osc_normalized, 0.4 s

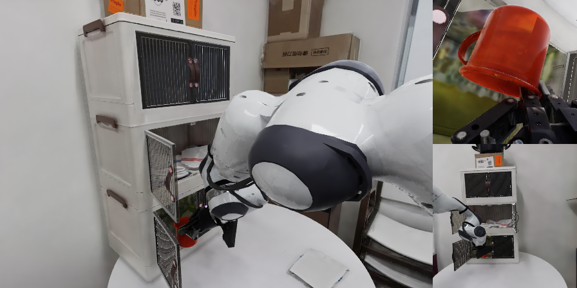R 738 174 151, 64 50 -58, -74 62 -28, 9. Camera 57 406 650, 85 -46 -26, -48 -87 -1

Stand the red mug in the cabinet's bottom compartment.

[0.272, 0.084, -0.020, 0.000, -0.006, -0.039, 1.00]
